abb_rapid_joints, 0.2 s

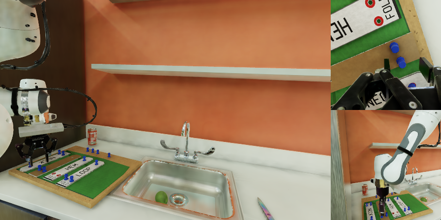R joints 20 16 18 -137 -11 152 -18, 389 321 179, 1 0 -100, -89 45 -1, 46. Camera -78 -368 532, 95 28 -16, 29 -96 5
MoveAbsJ [19.9,16.0,18.4,-136.8,-10.8,151.9,-18.0], vmax, fine, tool0;
g_MoveTo 45.6;

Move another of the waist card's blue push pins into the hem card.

MoveAbsJ [20.5,18.9,17.8,-135.4,-11.9,153.4,-17.1], vmax, fine, tool0;
g_MoveTo 46.2;
